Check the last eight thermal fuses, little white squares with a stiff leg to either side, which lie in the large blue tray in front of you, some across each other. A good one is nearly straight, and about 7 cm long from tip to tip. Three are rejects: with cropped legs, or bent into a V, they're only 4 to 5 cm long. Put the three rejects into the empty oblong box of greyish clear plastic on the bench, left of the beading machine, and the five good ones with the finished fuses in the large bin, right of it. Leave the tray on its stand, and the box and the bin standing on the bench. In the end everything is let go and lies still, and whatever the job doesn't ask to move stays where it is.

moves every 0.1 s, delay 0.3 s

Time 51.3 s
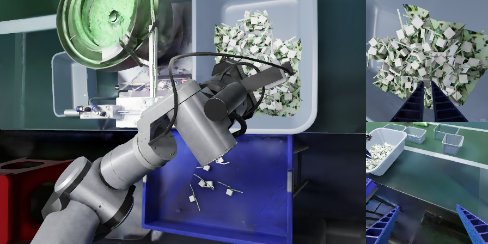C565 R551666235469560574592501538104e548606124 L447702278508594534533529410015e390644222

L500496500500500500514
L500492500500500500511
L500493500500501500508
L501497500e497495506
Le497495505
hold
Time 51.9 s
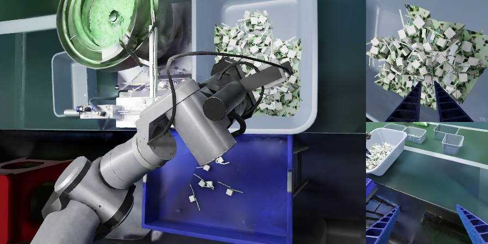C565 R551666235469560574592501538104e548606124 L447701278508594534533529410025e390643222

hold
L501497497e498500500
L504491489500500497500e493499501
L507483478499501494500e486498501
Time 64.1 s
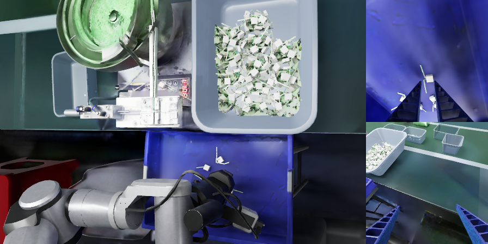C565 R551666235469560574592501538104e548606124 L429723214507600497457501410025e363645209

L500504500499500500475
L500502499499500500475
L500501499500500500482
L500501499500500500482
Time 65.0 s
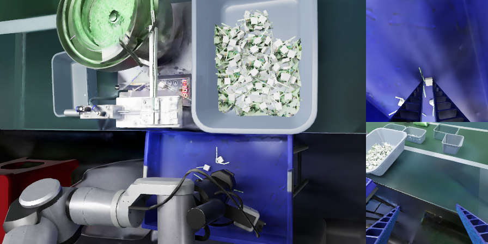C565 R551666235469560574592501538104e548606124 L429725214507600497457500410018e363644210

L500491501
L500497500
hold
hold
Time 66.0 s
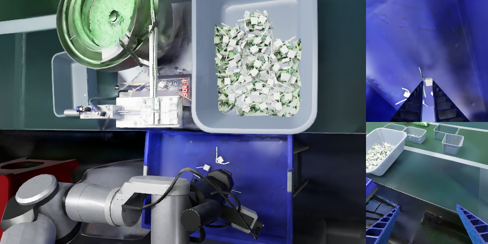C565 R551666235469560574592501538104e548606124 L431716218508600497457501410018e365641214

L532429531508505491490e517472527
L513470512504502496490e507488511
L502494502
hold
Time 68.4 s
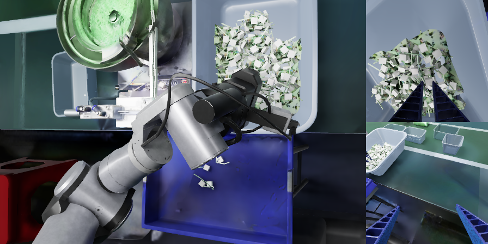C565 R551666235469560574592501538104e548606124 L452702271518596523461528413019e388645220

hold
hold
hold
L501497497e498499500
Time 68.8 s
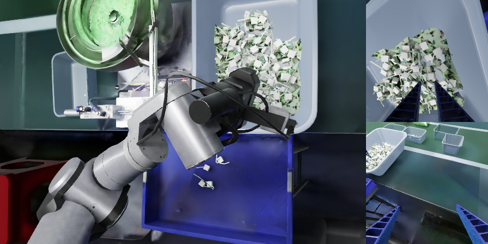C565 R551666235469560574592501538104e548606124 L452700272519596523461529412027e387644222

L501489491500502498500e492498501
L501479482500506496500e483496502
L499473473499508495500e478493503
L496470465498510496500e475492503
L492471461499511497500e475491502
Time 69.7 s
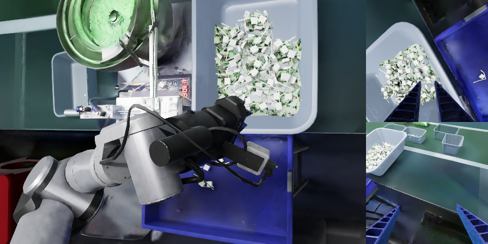C565 R551666235469560574592501538104e548606124 L451686254529594516450530419027e375640223

L499499498
hold
hold
hold
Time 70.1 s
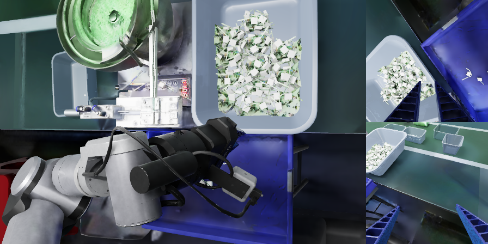C565 R551666235469560574592501538104e548606124 L449682247531594513444529422027e370638223

L489513496499500502500e491501494
L463545484496497507500e472504480
L432576462492495513500e454504463
L414587437489497517500e448500454
L418574426488499515500e454495455
L444545441490500510500e470494468
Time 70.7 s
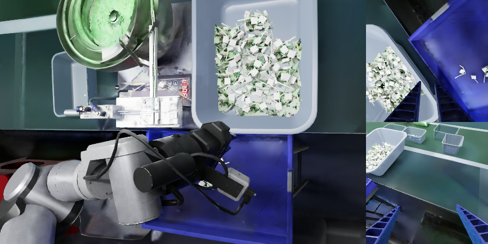C565 R551666235469560574592501538104e548606124 L442689245527596512444525421027e365638220

L477517473495500504500e488497487
L497503496
hold
hold
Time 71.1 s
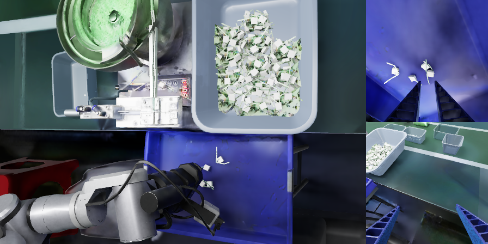C565 R551666235469560574592501538104e548606124 L411719218506600497444501417027e348637202

hold
L500505501501505500500
L500510501501510499500
L500509500500508500500
L499508500e502495510
L501508500e502495511
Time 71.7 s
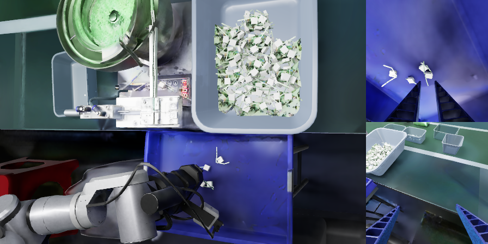C565 R551666235469560574592501538104e548606124 L411719218507600497442501419027e347637202

L499508500
L499505500
L500505500
L501506500
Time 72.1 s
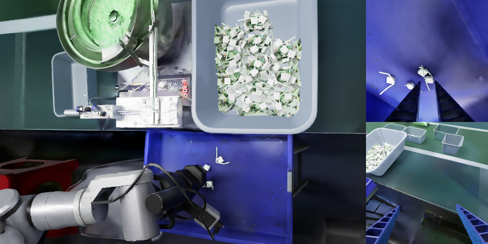C565 R551666235469560574592501538104e548606124 L411723218506600497436502423027e348635205

L501504499500500500473e501497506
L500502499500500500473e500495507
L499500500500500500483
L499500500500500500483
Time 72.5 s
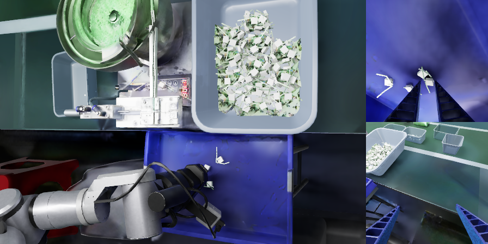C565 R551666235469560574592501538104e548606124 L411725218506600497436502423022e348636205

L500500500500500500483
L501495499
L500489500
L500486500
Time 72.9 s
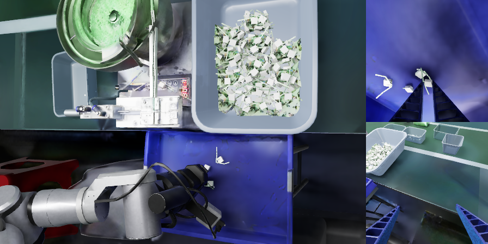C565 R551666235469560574592501538104e548606124 L411726218506600497436502423017e348634207

L500485501
L501491500
L501497501e500496505
Le500497504
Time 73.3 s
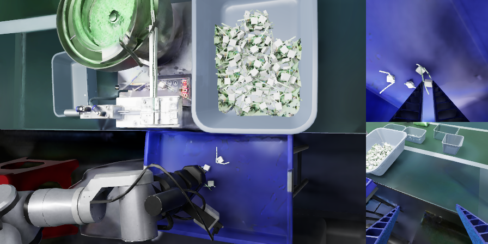C565 R551666235469560574592501538104e548606124 L411722218506600497436501423017e348633208

hold
hold
hold
L511489511502500497490e503497506
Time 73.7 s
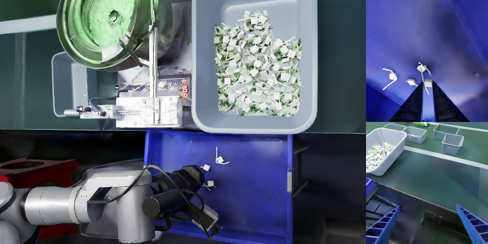C565 R551666235469560574592501538104e548606124 L411720218506600497436502423017e348632209

L537461536506502492490e510492521
L563426559511504486490e519484537
L574403559513508482490e523477542
L564405542513510483490e522475537
L541434523510508489490e515482524
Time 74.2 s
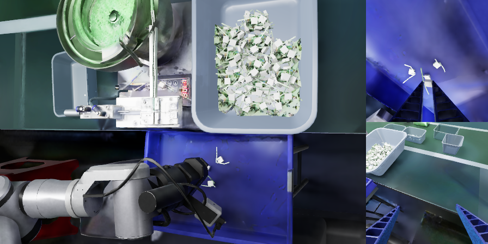C565 R551666235469560574592501538104e548606124 L421709227514599501436510424017e350630214

L516472508504503496490e507492510
L503494501
hold
hold
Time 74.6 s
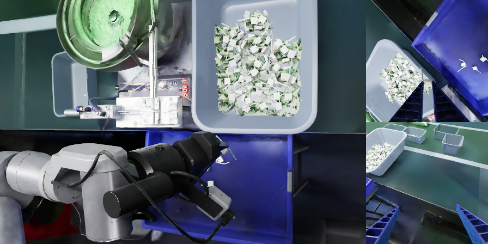C565 R551666235469560574592501538104e548606124 L442678242533594513432533435017e357622227

hold
L503501504e503502500
L511504514502498499490e509509501
L519508528503495497490e516517500
L524514536503493497490e523523498
L527519542503491497490e530527496
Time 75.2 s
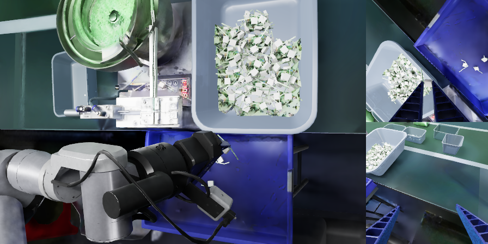C565 R551666235469560574592501538104e548606124 L444678243533593514432534435017e359623228

L526524541503490498490e535529493
L522529536502490500490e537528491
L519533528500491502490e539526489
L514534521499491504490e537522488
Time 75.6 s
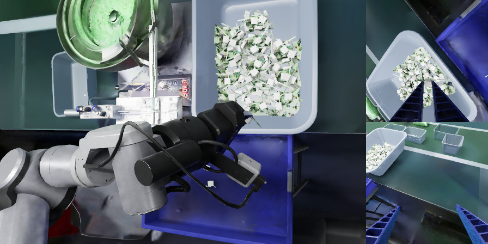C565 R551666235469560574592501538104e548606124 L454684259535591523441541431017e369632227

L510532513498493504490e532517488
L506526506498496504490e523512490
L502516502498497502490e514507493
L500507500e505503497
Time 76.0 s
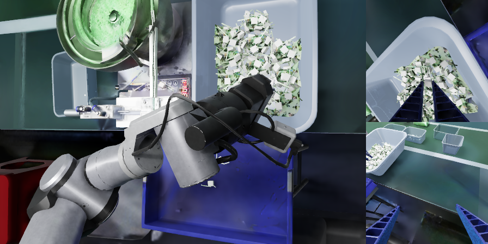C565 R551666235469560574592501538104e548606124 L461695270530591528448541425017e383642223

L499502501
hold
hold
hold
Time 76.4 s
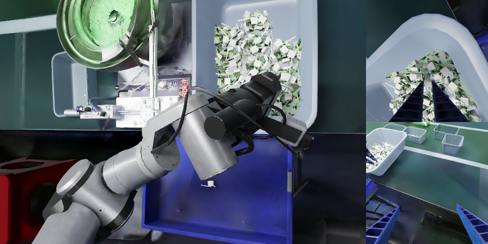C565 R551666235469560574592501538104e548606124 L462702271526593527450537422017e390645221

L500497501500500500514
L500492501500500500509
L500494501500500500506e496492509
L501497501e496493508
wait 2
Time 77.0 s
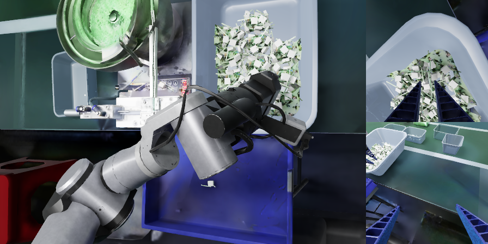C565 R551666235469560574592501538104e548606124 L462701271526593527450537422026e390645221

L499497496500499500500e498500500
L498489488498496498500e494499500
L496478478495493495500e488498501
L492471469493492494500e484497501
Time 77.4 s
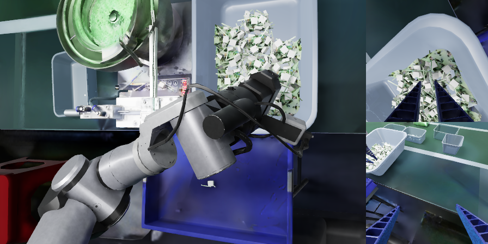C565 R551666235469560574592501538104e548606124 L462700272526593527450537422026e389643223

L488467464493491494500e482497500
L484467462494491495500e482496500
L482471465495493497500e483496500
L484478472497495498500e487496500
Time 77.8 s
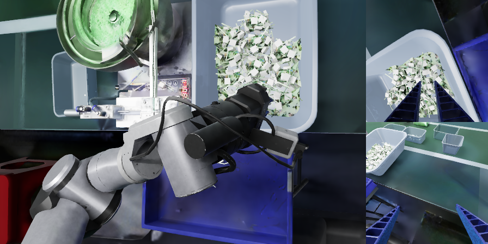C565 R551666235469560574592501538104e548606124 L460690261529593523462533413026e384642223

L489486482498497499500e492498500
L495494492e497499500
L499499499
hold
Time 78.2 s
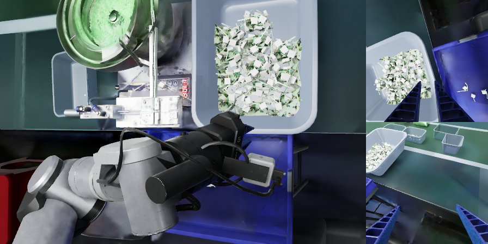C565 R551666235469560574592501538104e548606124 L454680248531593519473528408026e377640223

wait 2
L490513496498496502500e492502495
L465546483491486506500e473507481
L435580461483476510500e454510463
L415593439479472514500e446507451
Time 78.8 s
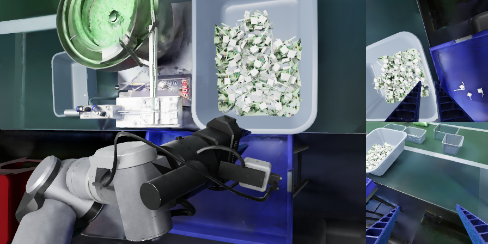C565 R551666235469560574592501538104e548606124 L453679247531593519473528408026e377640223

L417580428480475514500e453501453
L443550443487484510500e470498467
L476520474495494505500e489499486
L496504494
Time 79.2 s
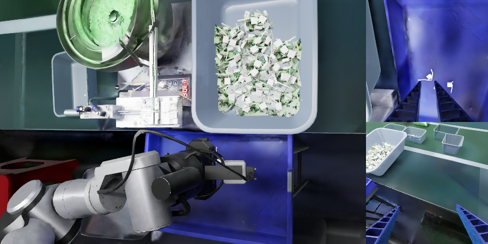C565 R551666235469560574592501538104e548606124 L430706232515599507502507400026e361643210

hold
hold
hold
L501505500
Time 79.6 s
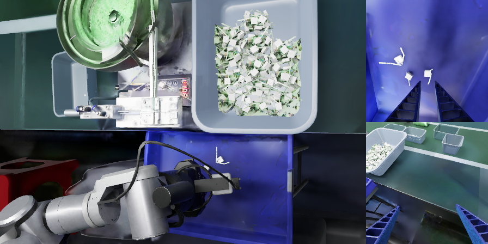C565 R551666235469560574592501538104e548606124 L416719218506600497516496401026e354642201

L502509500
L501509499
L500509499
L500509499
L500508499
L500505499
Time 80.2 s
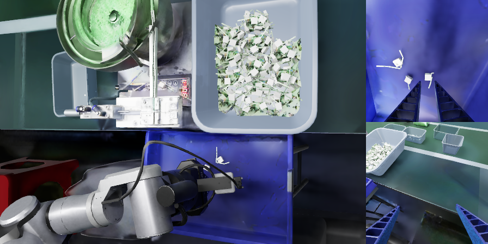C565 R551666235469560574592501538104e548606124 L417722218506600497516496401026e354643201

L500505499
L501506499
L500504499499501500474e500498503
L500502499499501500474e499498504
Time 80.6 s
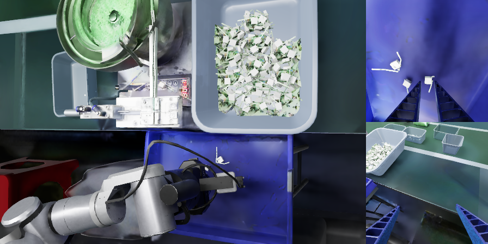C565 R551666235469560574592501538104e548606124 L417725218506600497516496401026e355644200

L499500501500500500488
L500500500500500500488
L500500501500500500488
L500494500
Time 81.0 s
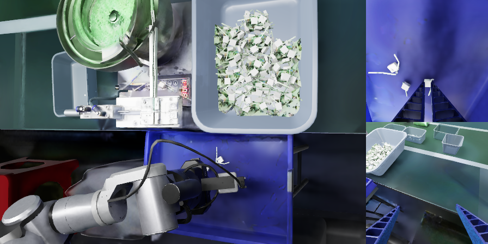C565 R551666235469560574592501538104e548606124 L417726218506600496515495401012e355644201

L499489500
L500486501
L501485501
L501491501
L501497501
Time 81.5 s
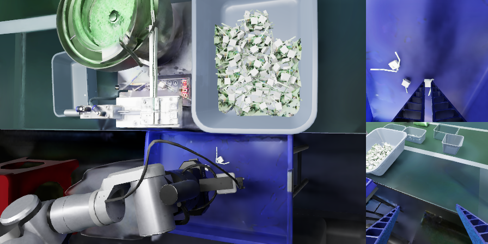C565 R551666235469560574592501538104e548606124 L417723217506600496515495401012e354643201

hold
hold
L498499500500498500490e498499499
L491498500498493501490e494498495
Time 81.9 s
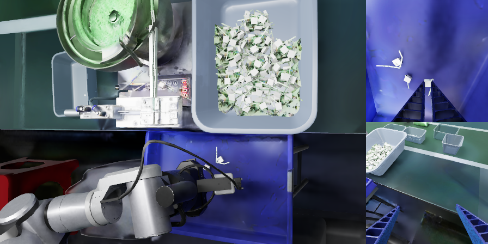C565 R551666235469560574592501538104e548606124 L417720218506600496515495401012e354642202

L481496498495487501490e489496490
L472494498493481502490e484494486
L465492497492476503490e481491483
L460489495491472504490e479488480
L455485494490469504490e477485477
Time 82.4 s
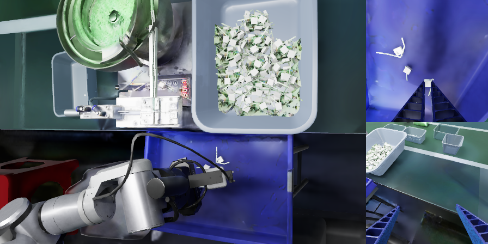C565 R551666235469560574592501538104e548606124 L413719217506600493525492404012e352641200

L453480494490469504490e476482476
L452476493491469505490e477479476
L453473493492469506490e478476477
L455469493493471506490e479473478
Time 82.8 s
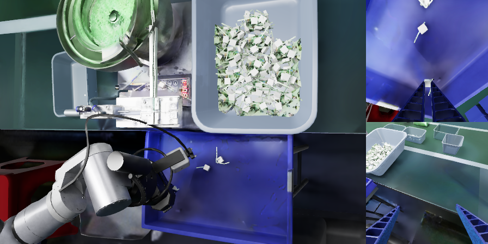C565 R551666235469560574592501538104e548606124 L395713214507598480566480427012e342635191

L460467494494474506490e482472480
L465466494495477505490e484473483
L470468495496481505490e487474485
L475471496497484504490e490476488
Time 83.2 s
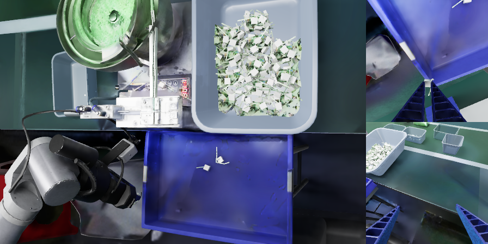C565 R551666235469560574592501538104e548606124 L376701210511595472591480465012e333625181

L482475497498487503490e492480491
L487481498498491503490e495485494
L493489499499496502490e497492497
L497496499e499497498
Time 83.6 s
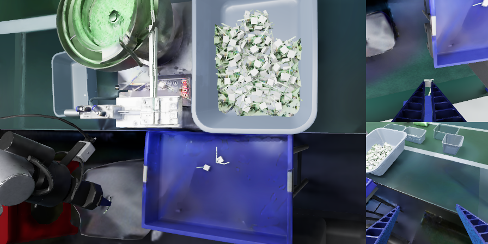C565 R551666235469560574592501538104e548606124 L365688208513594469598484492012e328615176

hold
hold
hold
hold
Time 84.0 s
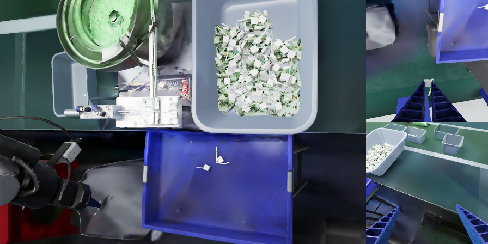C565 R551666235469560574592501538104e548606124 L363684207513594469599486498012e327612175

L499501505501497500490e500501500
L495504520504491502490e502505502
L490509540509482504490e504511505
L485511559513474505490e506515508
L478511570514467505490e508519512
L472510578515461504490e510522516
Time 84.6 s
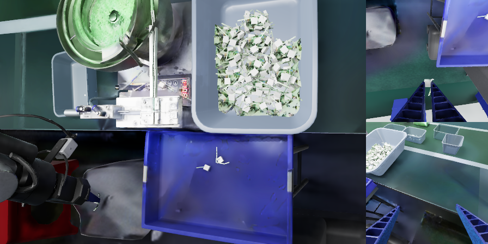C565 R551666235469560574592501538104e548606124 L361685213513596474599488508012e328613175

L467509581515457502490e512523519
L463509579514455500490e515523522
L462510572512453499490e517523525
L464513563510454497490e519521527
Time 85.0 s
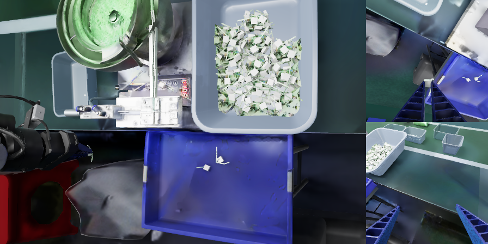C565 R551666235469560574592501538104e548606124 L350690242512599501584490554012e331621181

L469517554508456494490e521519529
L476521544505459493490e522516529
L484524534502463493490e522512529
L493525527501468493490e522509527
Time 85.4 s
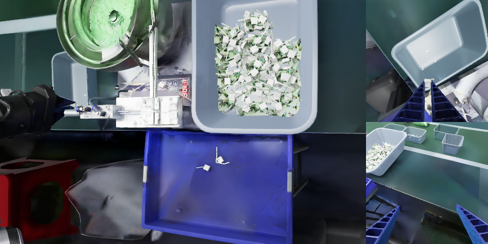C565 R551666235469560574592501538104e548606124 L333695271504597523531477592012e338630191

L499525520499474494490e520507524
L503522514498480494490e517504520
L505516510499485496490e513503514
L504510505499492498490e508502507
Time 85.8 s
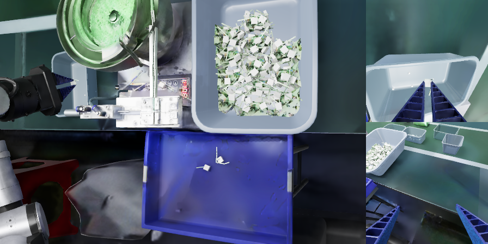C565 R551666235469560574592501538104e548606124 L327705284499596527478473594012e347635203

L502504502e503501503
hold
hold
hold
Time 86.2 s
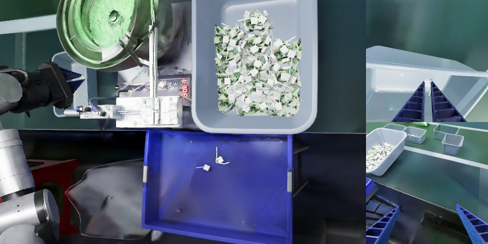C565 R551666235469560574592501538104e548606124 L328711287499597525461476589012e351636208

hold
L501497500500500500514
L501493500500500500514
L500494500501500500511
L499498500
hold
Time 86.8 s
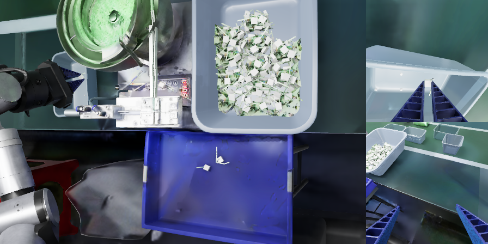C565 R551666235469560574592501538104e548606124 L328710287499597525461476589018e351636209

hold
L500498499500499500500e499500499
L498494498501496499500e496500494
L496490495502494498500e491501487
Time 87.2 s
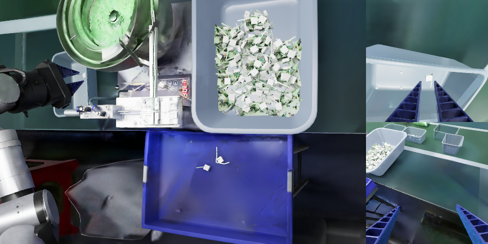C565 R551666235469560574592501538104e548606124 L328709287499597526461476589024e351636208

L496486490502492498500e488501480
L500483486502491498500e485500474
L506481482502491497500e484499470
L513481476501491496500e483497467
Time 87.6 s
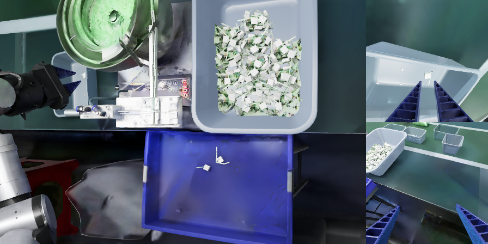C565 R551666235469560574592501538104e548606124 L327706287499596528455475586024e349636205

L521483471499492495500e483494465
L529486465497494494500e484491466
L536489459495495493500e485490466
L539492455493496493500e487488468
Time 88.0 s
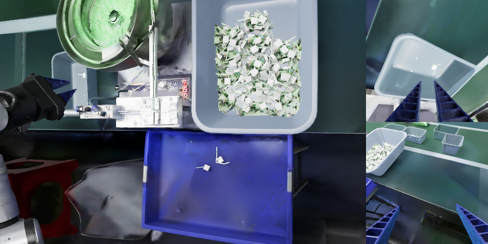C565 R551666235469560574592501538104e548606124 L331698278501595531439476576024e342635192

L540494453492497494500e489487471
L537496454492498495500e491487475
L533497458492499496500e493488480
L525498466493500497500e495491486
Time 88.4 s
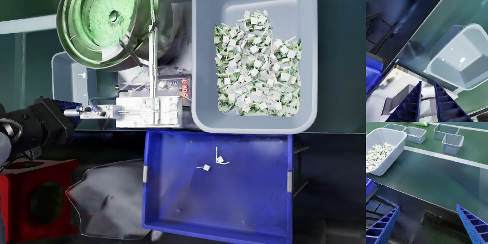C565 R551666235469560574592501538104e548606124 L346693262509597524430489571024e337631179

L515499478496500498500e497494491
L506500490e499497496
L502500498
hold
